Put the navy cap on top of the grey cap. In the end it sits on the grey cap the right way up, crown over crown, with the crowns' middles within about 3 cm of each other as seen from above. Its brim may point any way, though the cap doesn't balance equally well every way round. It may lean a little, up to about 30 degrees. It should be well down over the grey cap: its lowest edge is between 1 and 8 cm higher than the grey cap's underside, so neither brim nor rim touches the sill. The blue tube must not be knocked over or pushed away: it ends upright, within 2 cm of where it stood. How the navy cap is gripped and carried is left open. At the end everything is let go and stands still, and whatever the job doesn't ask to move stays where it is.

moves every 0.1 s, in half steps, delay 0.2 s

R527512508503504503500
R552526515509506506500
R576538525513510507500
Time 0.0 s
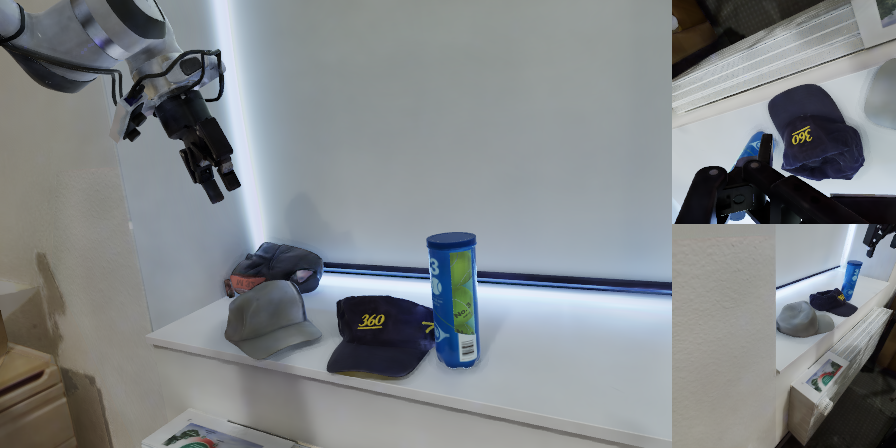C511 R456521429534594491448526582088e404425324

R569536523511508506500
R572540526513508507500
R573540530513506507500
R583542534515508507500
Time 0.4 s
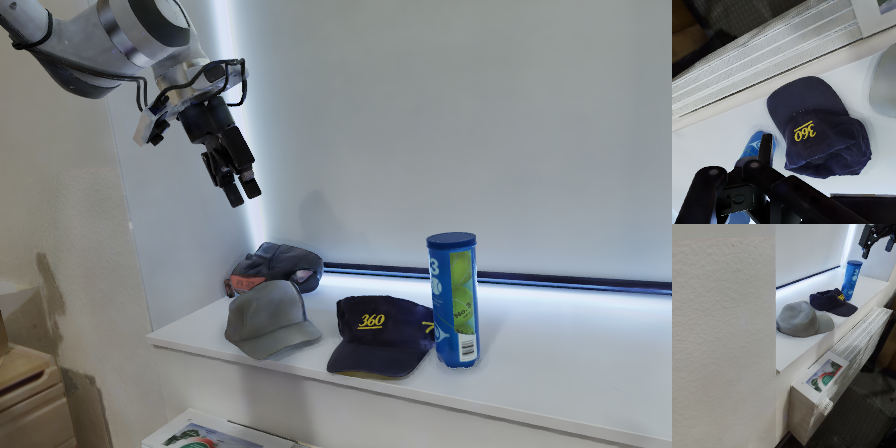C511 R465526431530595495452520585088e408425327

R568532527511506505500
R571534530511506506500
R574536535513506507500
R586540539515506507500
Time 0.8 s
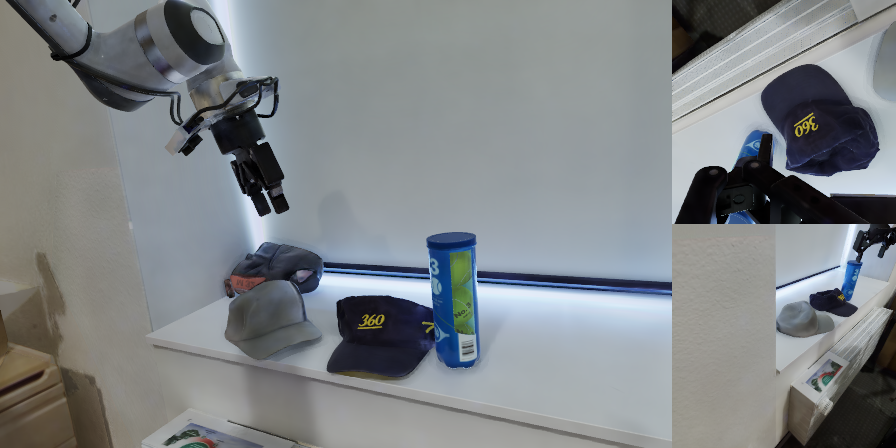C511 R474532433527596499456513589088e414426331

R570532534513504505500
R572538534513504507500
R574542537513504507500
R584546539515506507500
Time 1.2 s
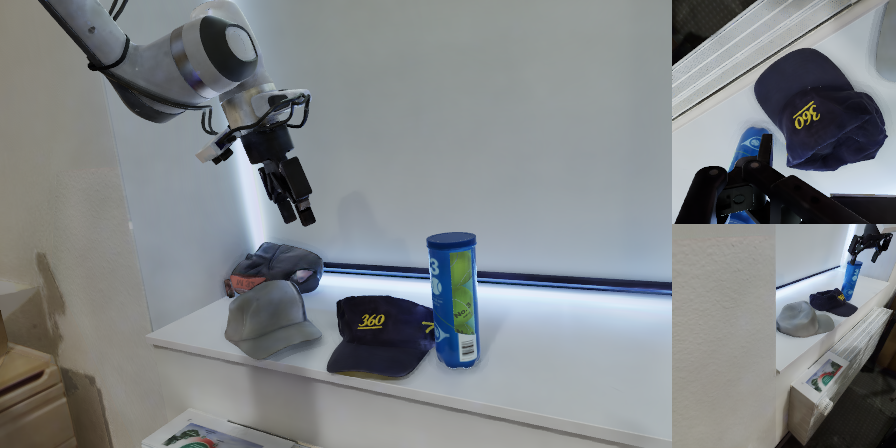C511 R484538436524597504459506591088e421427335

R568536533511504505500
R570542534513504507500
R572546536515506507500
R579552540517506508500
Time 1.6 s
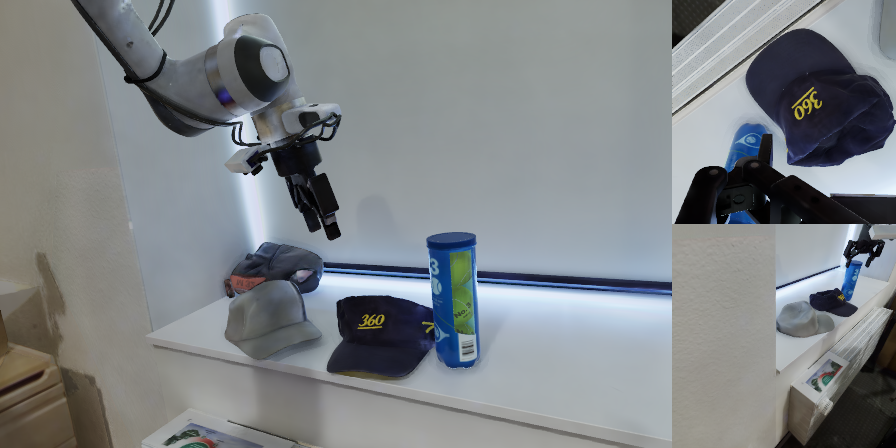C511 R494545439521597509464499593088e430430340

R566542533513506507500
R568548535513506507500
R568550537514506509500
R571554538516506510500
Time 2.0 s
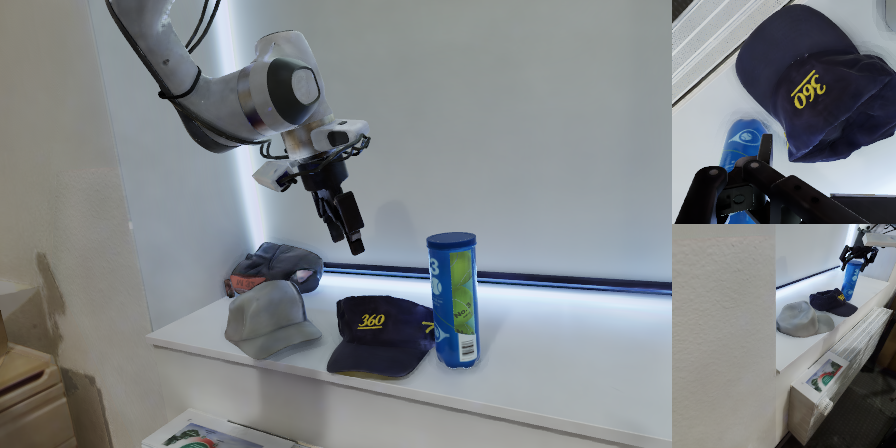C511 R502551441519597513467494594088e437433344

R562546534515506507500
R557544531513504507500
R549538529513504505500
R543532528511504505500
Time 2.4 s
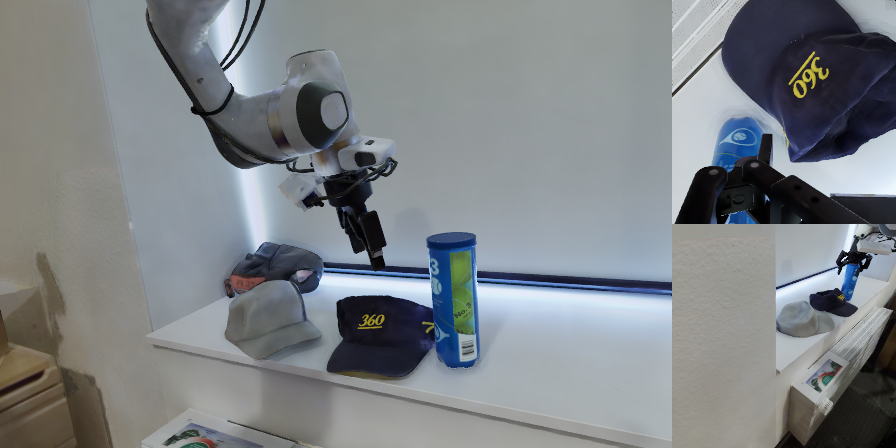C511 R511559444516597518472487595088e445438348

R540528525511502505500
R536522522509502504500
R532518521510502502500
R528514521508500502500
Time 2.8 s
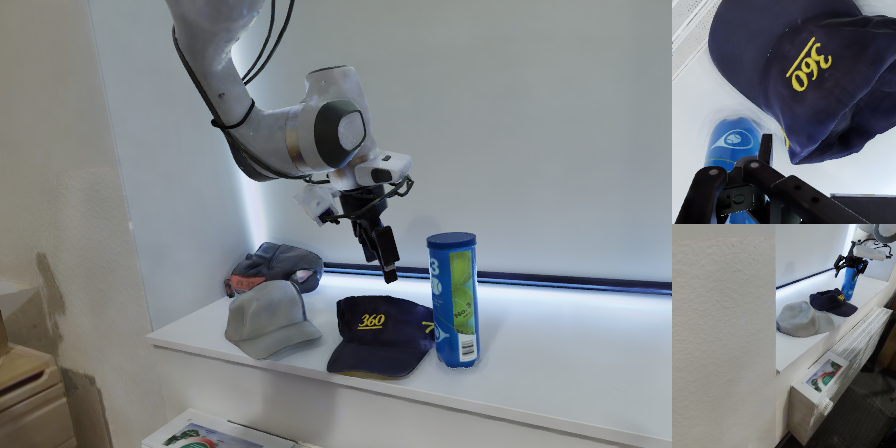C511 R514564446514597520474484595088e449441349

R525514518508500502500
R525512518508500502500
R525512518508500502500
R523508515506500501500
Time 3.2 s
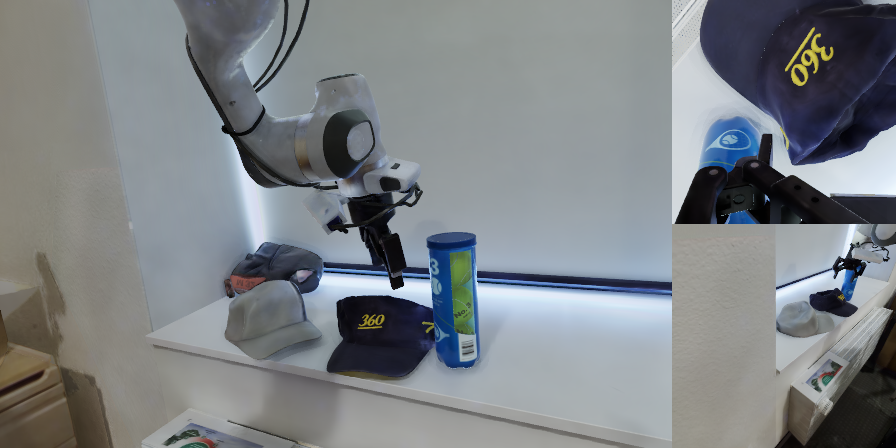C511 R516566447514597522475482595088e452443350

R519504514
R515500514
R513498513
R512498511
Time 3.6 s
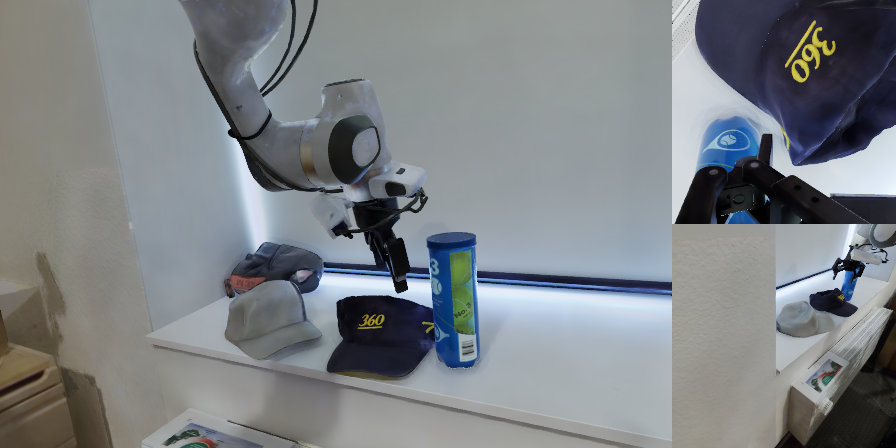C511 R518568447513596523476481595088e453444351

R510498510
R507500506
R503502503
hold
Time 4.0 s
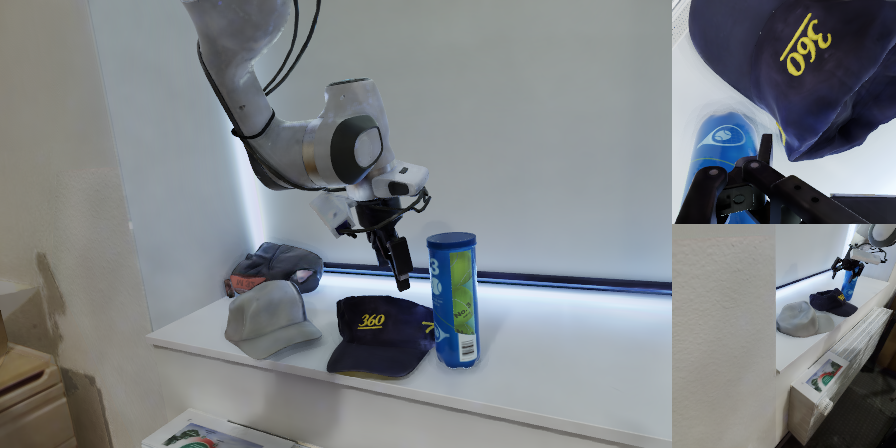C511 R519567448513596524476479595088e454444351

hold
hold
hold
hold
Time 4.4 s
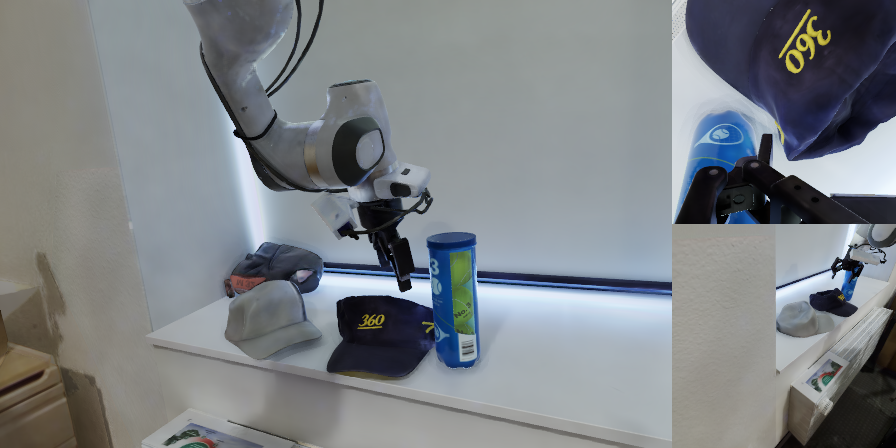C511 R519568449513596525476479595088e455446352

R498528502
R495558503
R495568505
R497580503
R500578502
R503558507
R504538509
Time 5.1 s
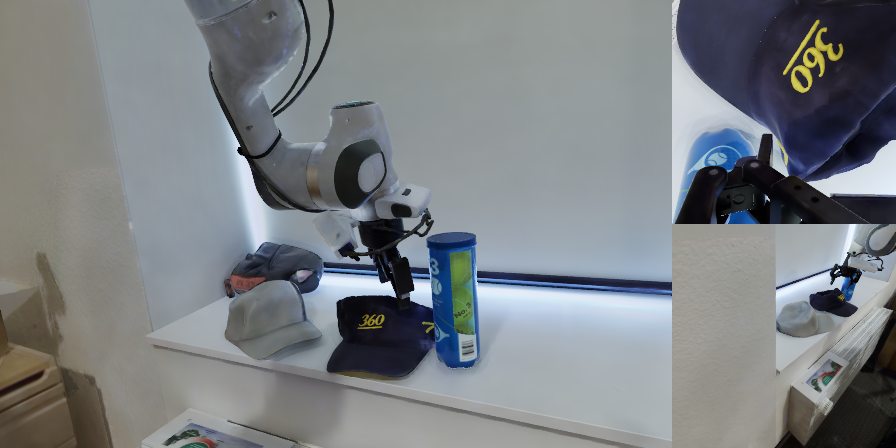C511 R518579449511596525476478594088e458450355

R504518529
R504504546
R503500570
R502500586
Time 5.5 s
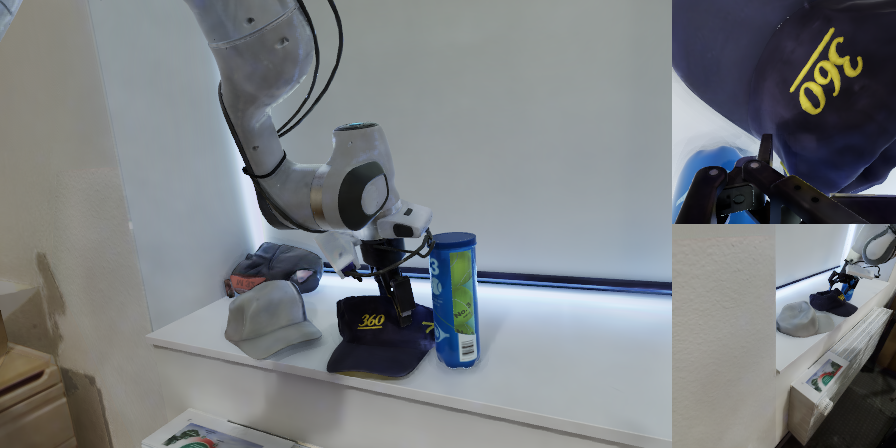C511 R518582453512596527475477594088e460454358

R501504597
R503508597494504499500
R506510575494504499500
R509510553494504499500
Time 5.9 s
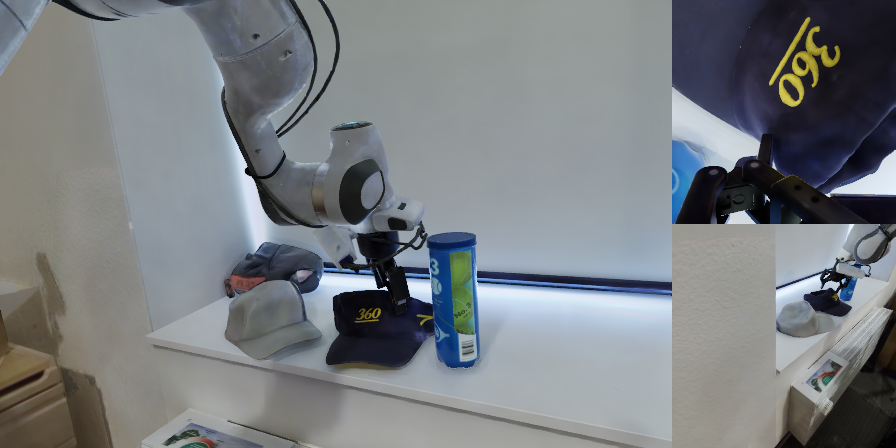C511 R517582466512595528474476594088e460458364

R511510533492504498500
R524510511491498504500
R533508497488492508500
R530506492490492508500
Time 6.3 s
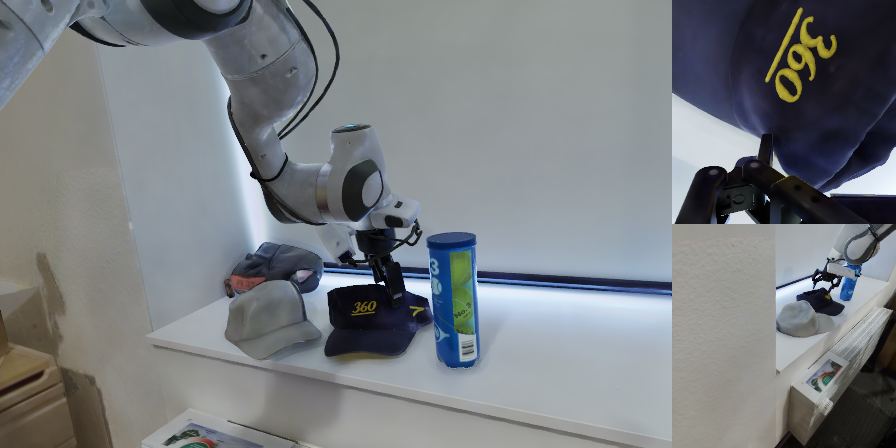C511 R518583472511596527474476594088e461463367

R531506490492490510500
R527506490493488513500
R520506492493486515500
R518504494493488515500
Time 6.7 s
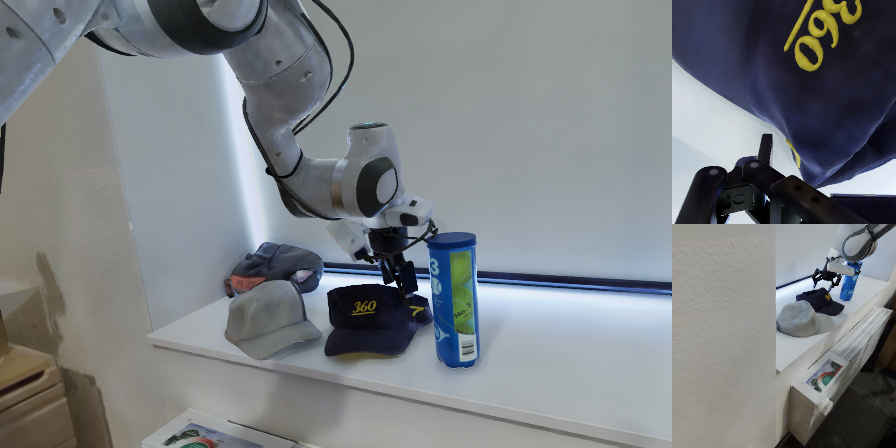C511 R523583470507597525471478593088e464465366

R513504497495490515500
R511504498495490515500
R511504498495488515500
R511502496493488513500
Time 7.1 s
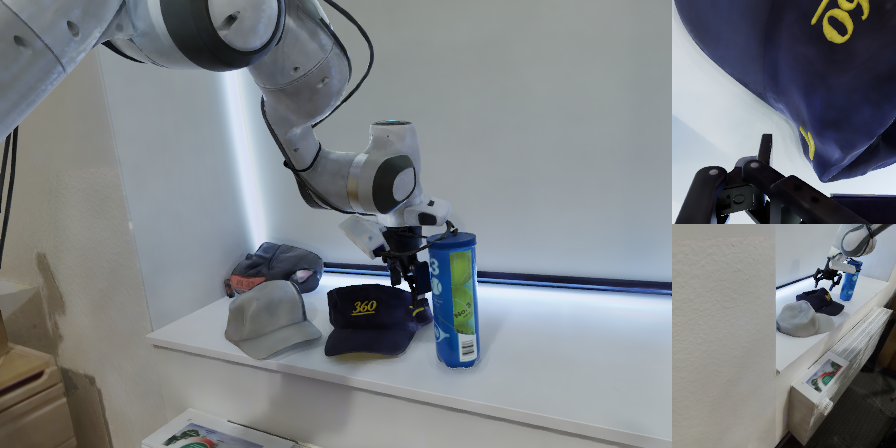C511 R526584469500597523467478592088e468469365

R506502499495492511500
R502500500496496507500
R496500501497498505500
R492498500495498505500
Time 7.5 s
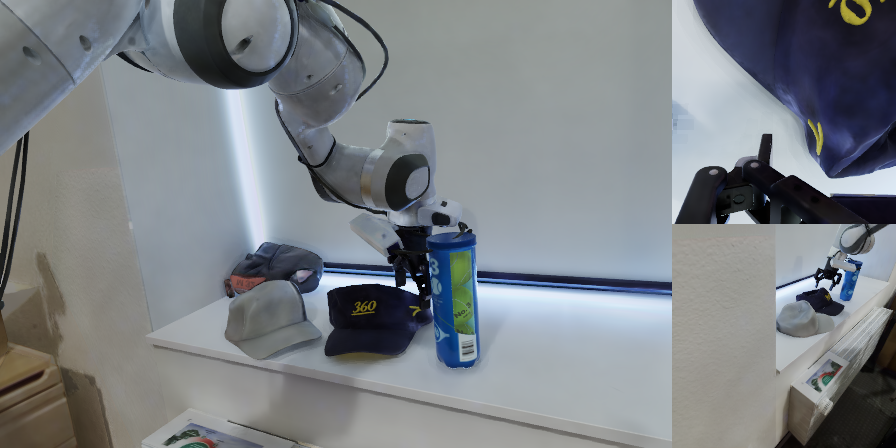C511 R528585468495597522464478591088e470472364

R492496498495498505500
R492496498495498505500
R496496499
hold
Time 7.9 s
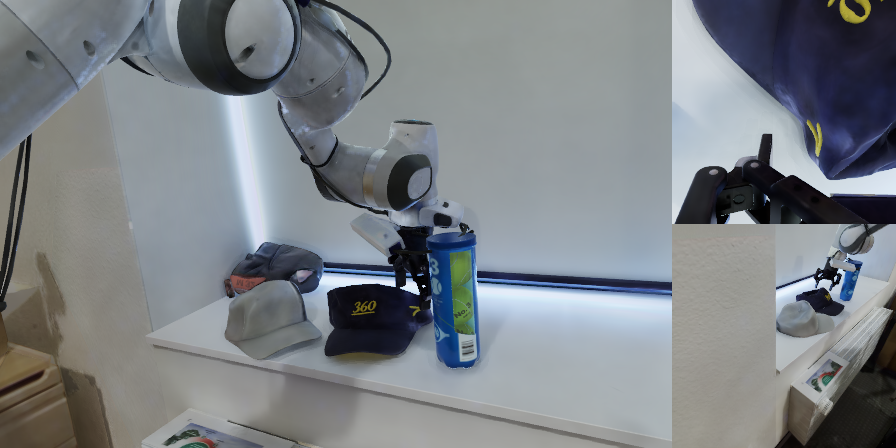C511 R527585468494598521464478591088e470473365

hold
hold
hold
hold
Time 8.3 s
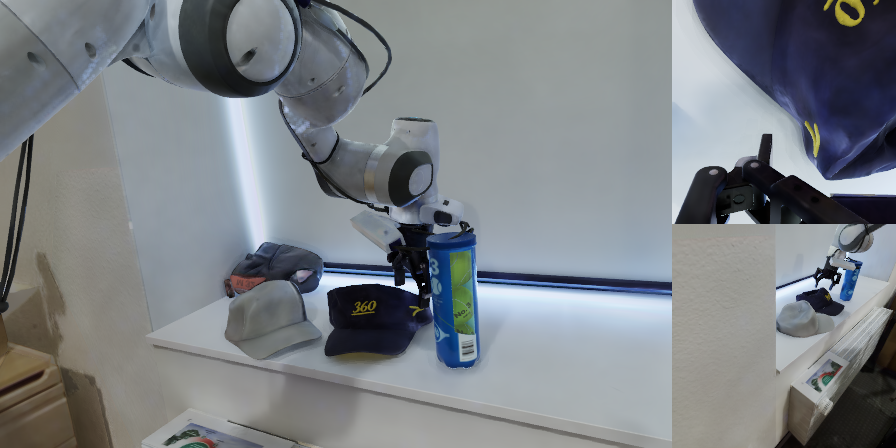C511 R527584468493598520464478591088e470473365

hold
hold
hold
R493498503500504498489
R486498507500508498489
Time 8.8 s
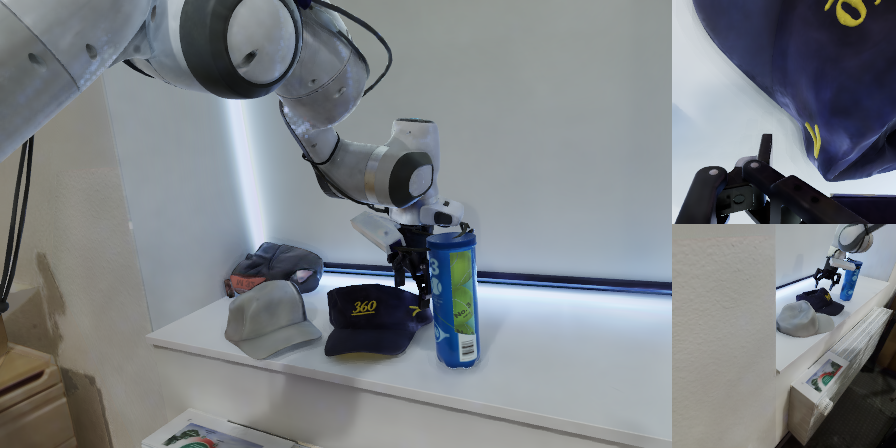C511 R527585469492598520464478591087e470473365

R486498507500508498460
R489498506500508498460
R494498501500506498460
R497500497500506498460
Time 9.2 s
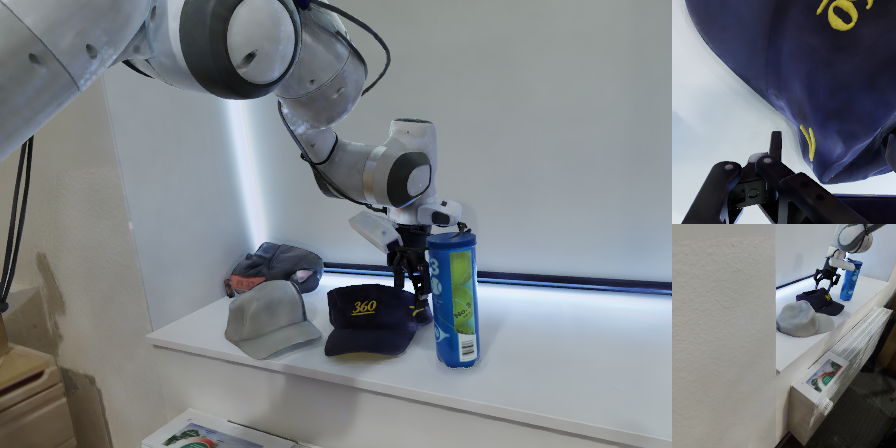C511 R526585470492598520464478591066e470473365

R499498496500504498460
R499498496500504498460
R499498494500502498462
R499498494498500498462
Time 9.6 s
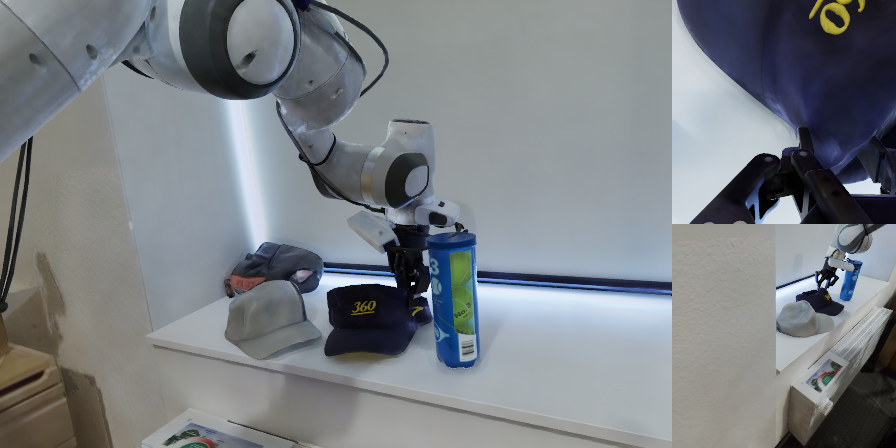C511 R526585470493598521466478592039e470473365

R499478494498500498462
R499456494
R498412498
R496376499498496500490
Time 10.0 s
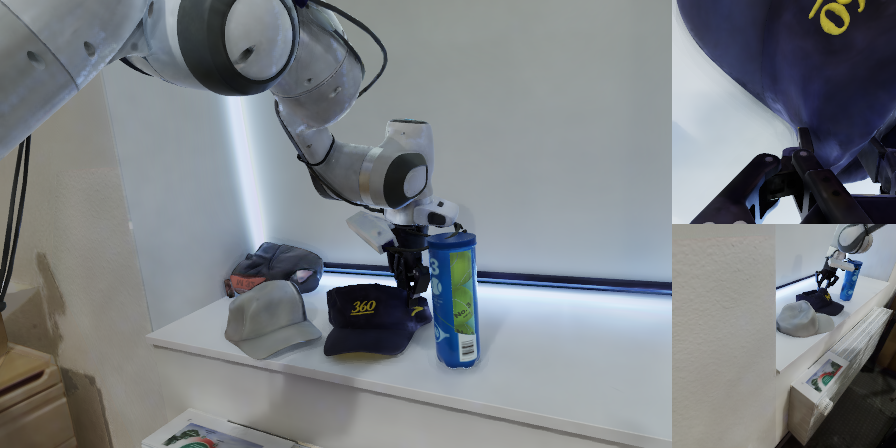C511 R526582470494598521467478592038e469470365

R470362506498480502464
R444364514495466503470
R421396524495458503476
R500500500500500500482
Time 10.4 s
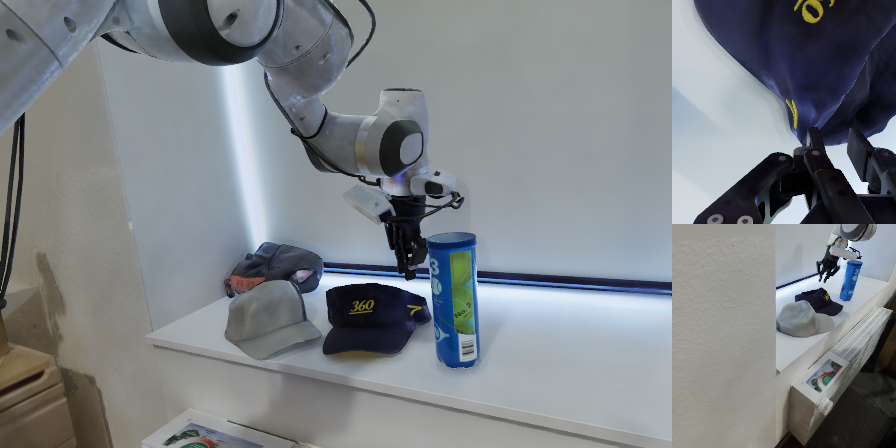C511 R523564473495598521460479589017e466464363

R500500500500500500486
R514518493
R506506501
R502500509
